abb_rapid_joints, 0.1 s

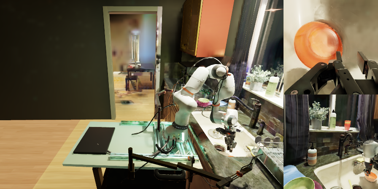R joints 20 30 -26 -146 -39 174 33, 406 -65 -124, -1 -29 -96, -7 96 -29, 33. Camera -285 -1168 781, -4 93 -36, 100 5 0
MoveAbsJ [20.5,30.4,-25.5,-146.4,-39.5,173.9,32.6], vmax, fine, tool0;
g_MoveTo 32.5;

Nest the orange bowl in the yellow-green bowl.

MoveAbsJ [21.4,30.5,-26.9,-146.1,-40.1,174.7,33.8], vmax, fine, tool0;
g_MoveTo 33.2;
